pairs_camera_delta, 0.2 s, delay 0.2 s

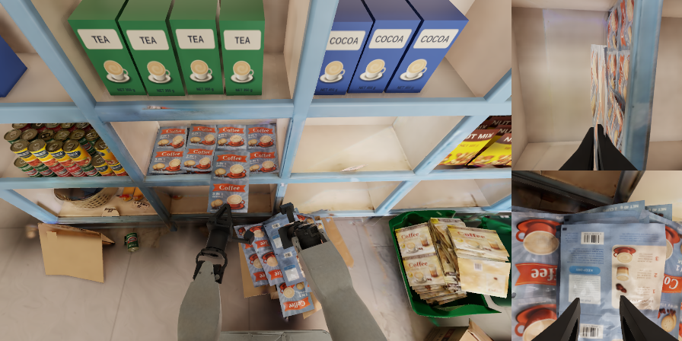R 115 224 915, -17 16 97, 94 -26 20, 31. L -93 118 806, 16 -77 61, 0 62 78, 3. Base. Camera 833, 2 -56 -83

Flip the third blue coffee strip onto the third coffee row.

R: position x=+1 y=+0 z=+0 rotation rx=+0.0 ry=+0.1 rz=-0.1 grip=-1 | L: position x=-2 y=-60 z=+63 rotation rx=-0.5 ry=-1.2 rz=-0.7 grip=-3 | base forward=+0 left=+0 turn_left=+0.0
